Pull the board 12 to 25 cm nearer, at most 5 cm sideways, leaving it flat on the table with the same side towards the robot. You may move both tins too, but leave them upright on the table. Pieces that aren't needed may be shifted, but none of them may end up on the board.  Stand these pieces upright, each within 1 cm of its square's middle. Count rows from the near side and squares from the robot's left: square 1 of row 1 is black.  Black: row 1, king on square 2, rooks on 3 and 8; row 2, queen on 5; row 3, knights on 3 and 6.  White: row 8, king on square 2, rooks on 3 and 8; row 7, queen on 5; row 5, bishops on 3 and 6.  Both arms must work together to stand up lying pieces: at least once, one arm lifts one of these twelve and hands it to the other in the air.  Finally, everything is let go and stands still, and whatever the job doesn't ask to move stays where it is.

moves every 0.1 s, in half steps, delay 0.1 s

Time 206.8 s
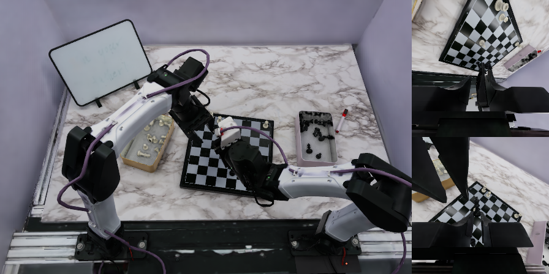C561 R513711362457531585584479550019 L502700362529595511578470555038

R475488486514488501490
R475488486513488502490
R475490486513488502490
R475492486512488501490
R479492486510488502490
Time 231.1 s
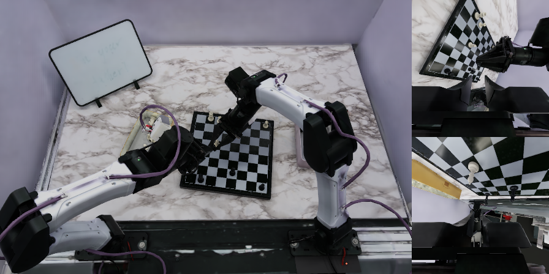C561 R508713357450582471574522436017 L501703349542564565556426537034

R496486502
R499490503
R501494502
R503496501
R503496501
R502496499
R502496499
R502496499
R502498499
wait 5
L500500504
L502498508
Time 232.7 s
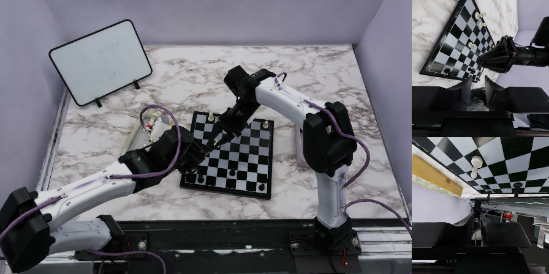C561 R507712357449581471573523436017 L501703349542564565556426538034

L504498512
L507496512500498500500
L507502517499498503500
L508506519497498504500
L506508515
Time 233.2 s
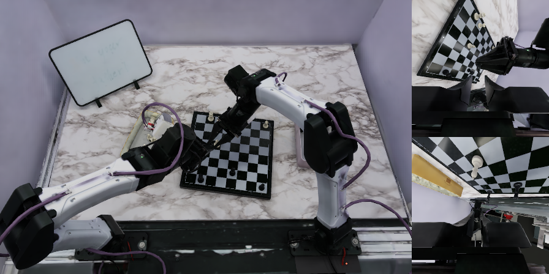C561 R507712357449581472573523436017 L503703351541565564556427538034

L503512514
L502510512497498504500
L503510514
L504504512
L503508510499498503500
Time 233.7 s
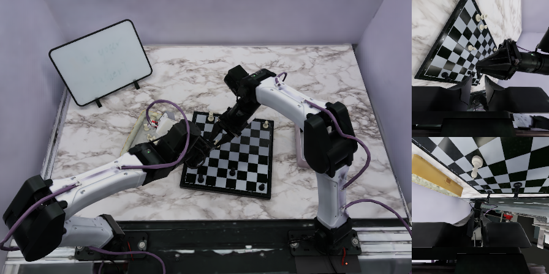C561 R507712357449581472573523436017 L504706353538567563558429541034

L504506512
L503506514499498503500
L501504511
L498500508
L498498505
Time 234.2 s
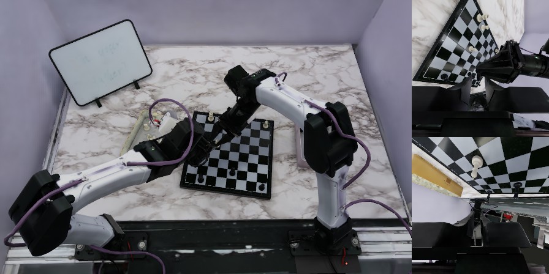C561 R507712357449581472573523436017 L505707354537569563559430542034

L496498505
L496498505
L496500505
L497500504
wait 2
L498500501500500500465
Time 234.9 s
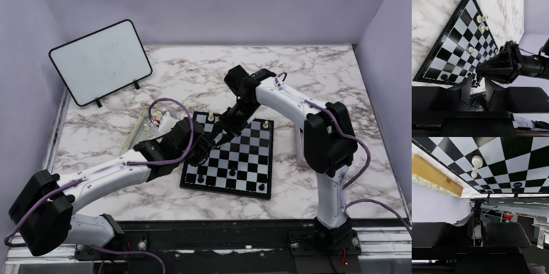C561 R507712357449581472573523436017 L505707355537569563558430542034

L498500501500500500465
L498500501500500500478
L500498500500500500492
L500500500500500500492
L500500500500500500492
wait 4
R502500499500500500514
R502500499500500500513
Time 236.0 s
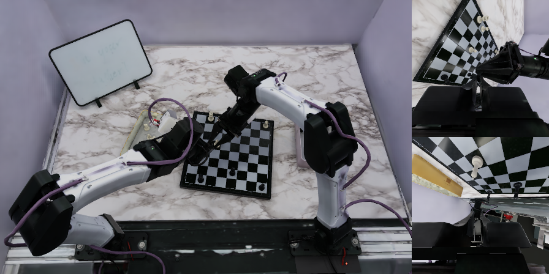C561 R507712357449581472573523436017 L505707355536569563558430542008

R502500499500500500512
hold
hold
hold
hold
hold
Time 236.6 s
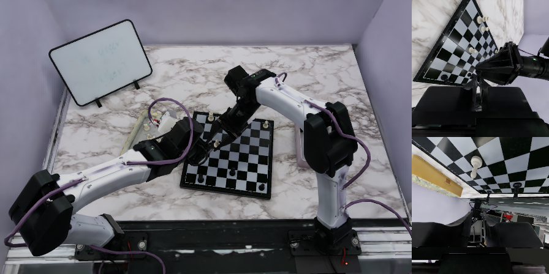C561 R507712357449581471573523436029 L504707355536569563558430542008

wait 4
R513480507
R524462515
R542450523501502497500
R553442535506504494500
R574464538511510483500 L500508500491500505493
R587488535515514469500 L501516502481500510493
R569500524512512471500 L501516502481500510493
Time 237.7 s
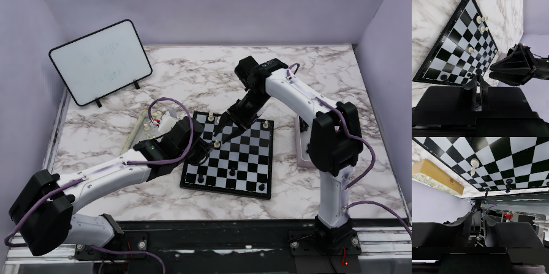C561 R515705361452584475572522434029 L505707356536569563558431542008

R575514526514514467500 L499528498469500514493
R581524529514516463500 L494540489460500519493
R572526525512516467500 L496536488463500515493
R579526533513520464500 L494540485458500518493
R586528534515522460500 L491544478454500520493
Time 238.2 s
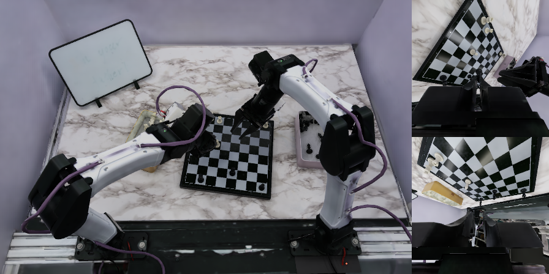C561 R527706365466593486570516431029 L507709359529579554564442551008

R572524530512520467500 L491536480458498515493
R581526536514522463500 L491540478455498517493
R585524541518522461500 L485542472451498519493
R573524536516520466500 L490534476457498516493
R581524538517522464500 L489536474455498517493
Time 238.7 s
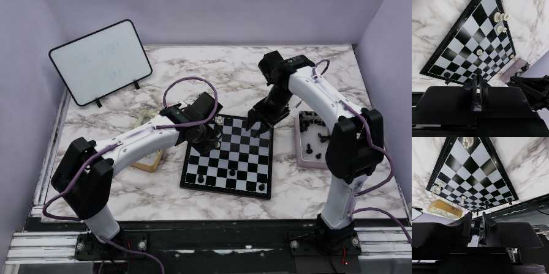C561 R540709368483598495565507425029 L507713361520591537569460560008

R587524544521522462500 L484538470450498522493
R574522542518520466500 L488530473458498518493
R583524544519522463500 L487536471456498519493
R587524549521524459500 L481538460454498520493
R577520543520520465500 L484530466461498516493
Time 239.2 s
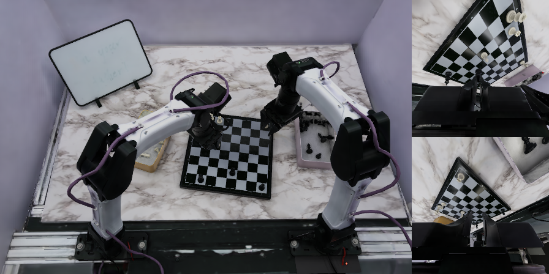C561 R552713372501600503559502419029 L508718362511597520571478567008

R583518544521522464500 L487534462468500512493
R580516544521520464500 L485534456475502509493
R579516542520520465500 L491530457479502507493
R563512537517516473500 L493526461482502505493
R555510536516514475500 L490526464482500505493
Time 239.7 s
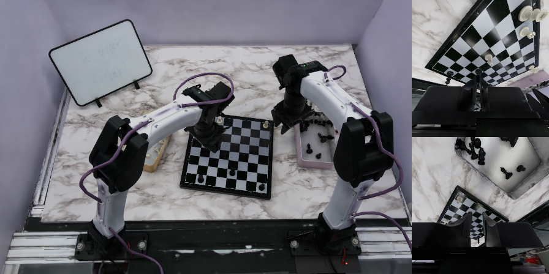C561 R564716376519598510551498414029 L508722361506599512572487568008

R551508532515514476500 L489522467484500504493
R551506532515514476500 L489520467485500506493
R547506529514514479500 L488520468485500506493
R545508526512512480500 L488522468485500506493
R543508525511512483500 L488520468485500506493
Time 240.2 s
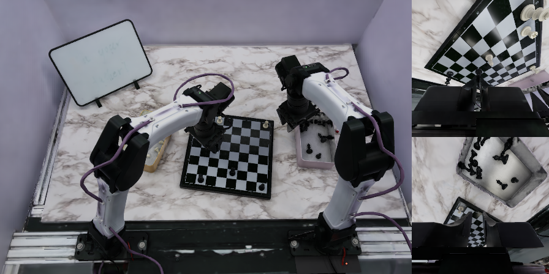C561 R569717378529595513547498412029 L508723361506599510572488568008

R541506526511510483500 L489516474487500505493
R541504526511510483500 L492508481491500505493
R537504523511510483500 L496502488
R531504520510508485500 L499500494
R526502518508508489500
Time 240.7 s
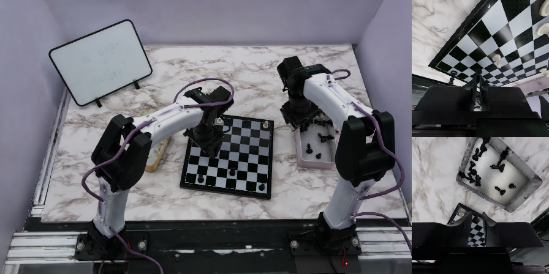C561 R573718379534593515545498411029 L507725357504600504572494569008

R523500517508508489500
R521498518509508491500
R521498518507506492500
R517500516505506493500
R513500511503504494500
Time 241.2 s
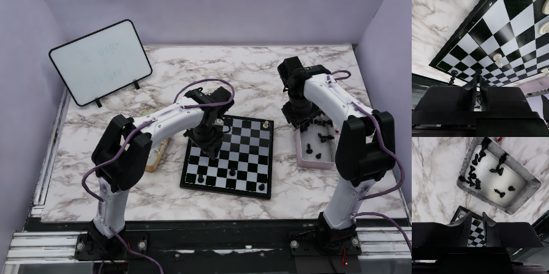C561 R575718380537592516543499410029 L507725357504600504573494569008

R506500508
R500502504
R497502504
R496502505
R495504503
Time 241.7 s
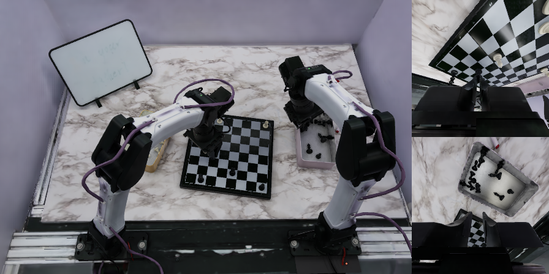C561 R577718381539590517541499409029 L507725357504600504572494569008

R495502503
R496504502
R496504502
hold
hold
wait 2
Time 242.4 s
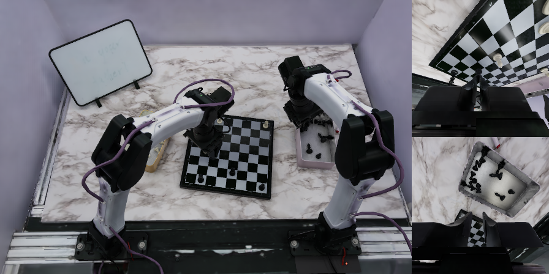C561 R576718382539590517541499409029 L507725357504600504572494569008

hold
R512492501507498512500 L504502498
R525484500513496525500 L504504495500502500493
R535480502520492537500 L507508492
R539474497524490541500 L508510489498504501493
R530476502529486546500 L505512488
R519486506531482545500 L503516489496504502493
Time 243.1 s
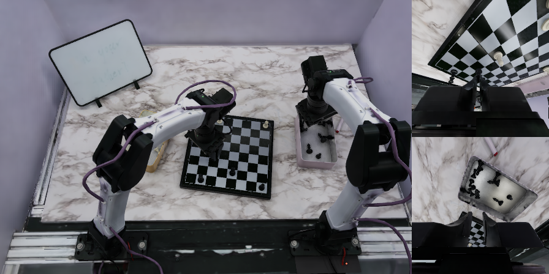C561 R584716382527593523538511408029 L508725356504600504573495568008

R517502507529480546500 L500518491496502505493
R514506509531478545500 L498522492496502505493
R501502511526480536500 L497518495
R493502513526480532500 L498514496496500502493
R487500514525480525500 L496514497
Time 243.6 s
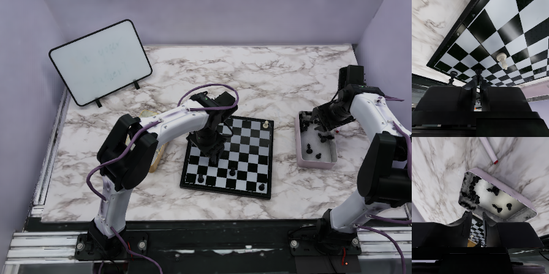C561 R592719382505594534535530411029 L508728355502600501574498567008

R487502509523482522500 L496514497496500502493
R489504506518486517500 L497512499
R485502506516488512500 L497508499
R480504504514488509500 L498506501
R480508501510488506500
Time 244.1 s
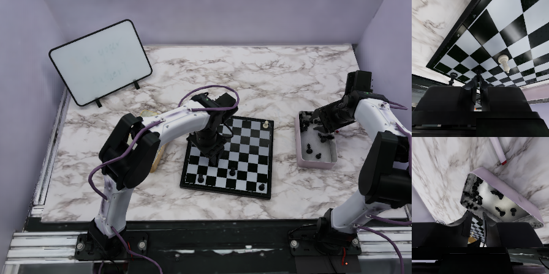C561 R592721383495591541536539416029 L508730354500600500574500567008

R479512500509488504500
R481508499509490504500
R485506497507492505500
R485504497506492503500
R485500497506492503500
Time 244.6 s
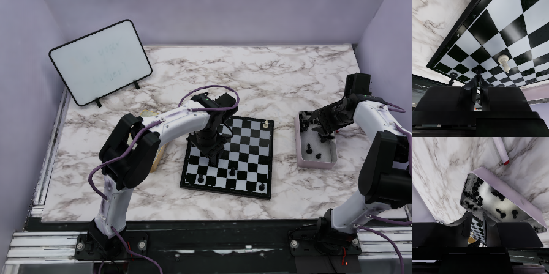C561 R591722384494590542537541417029 L508730354500600500574500567008

R485502497505492504500
R484502495505492504500
R486500496505492504500
R490496498504494503500
R494490501505496502500
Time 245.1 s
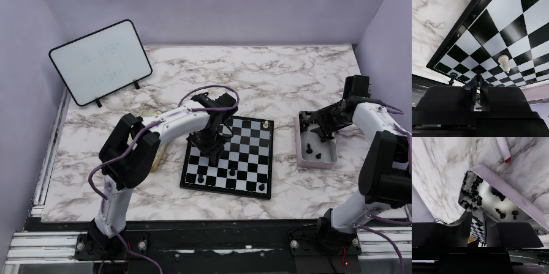C561 R590724383492590542538542418029 L508730354500600500574500567008

R497490504
R499492503
hold
hold
R501504497
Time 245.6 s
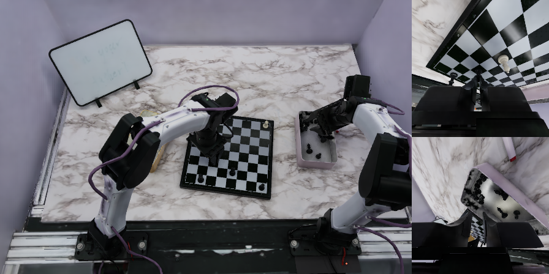C561 R589722383491589545539545419029 L508730354501600500574500567007

R501504497
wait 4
R498508501497500499500 L499502498500500500521
R495512503496498500500 L499502498500500500521
R491518505494498501500 L499502498501500502522
R490522507492498502500 L501494502501500502505
R491536509488498502500 L500476504505500497500
R491542514486498503500 L500460504508500494500
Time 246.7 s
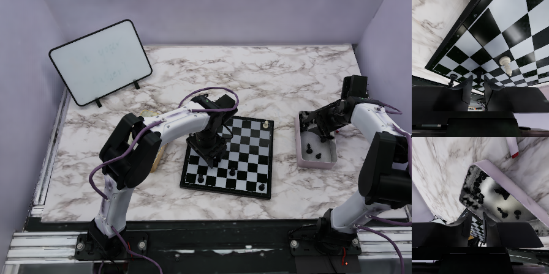C561 R588725383489590542540542419029 L508731354501600499574500567030

R493542517488498502500 L500432504514500488500
R496536522489498501500 L500406504520500482500
R499524523494500501500 L475394509524492485500
R500516525496500502500 L448400514522484491500
R501512522 L435422514519482497500
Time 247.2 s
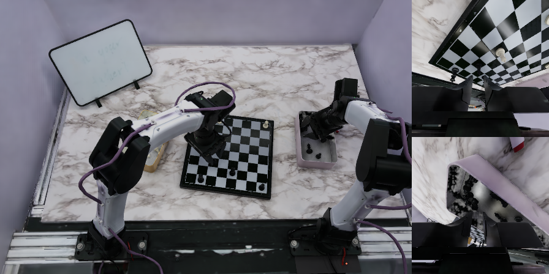C561 R586733382487594533541535416029 L507721354508599507573490568030

R501510522498500501500 L416446517514476504500
R501512522 L406460518512472510500
R500514521496500500500 L400464517513470511500
R500512518 L396466517516470512500
R503510514 L394468518516468512500
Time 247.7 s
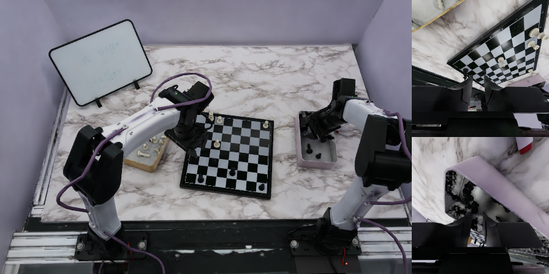C561 R586735384486594532541535416029 L494716357504599511563488577030

R504506512 L397470519516470512500
R504504512 L395478520516468512500
R504504512 L395484520516470514500
R504504512 L396488517516470514500
R504504507497502499471 L398490520516470514500
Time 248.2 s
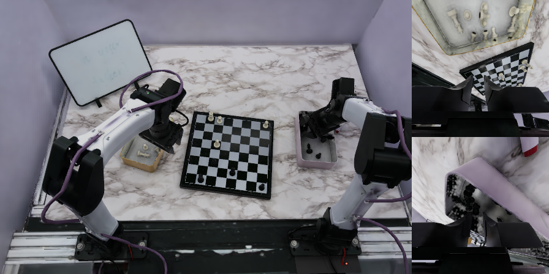C561 R586735385486594532541535416029 L475715359496599515548489587030

R503504501497502499471 L399496524518470513500
R503502496497502499482 L401498528520472512500
R503502496497502499484 L431494523519480510500
R503502496497502499484 L441494525519484510500
R503502496497502499484 L450494525518486508500
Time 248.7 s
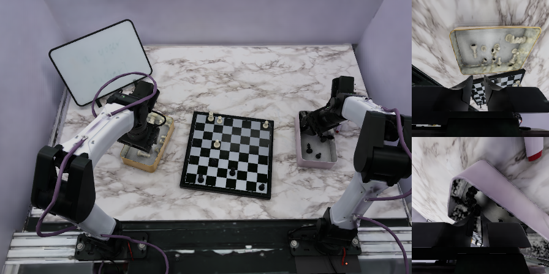C561 R586736386486594532541535416017 L459718361487598517532488594030

R503502496 L446498522516486509500
R503502496 L445498520516486509500
R503502496 L454492520516488509500
R503502496 L466488518515494508500
R503502496 L473488517513496507500
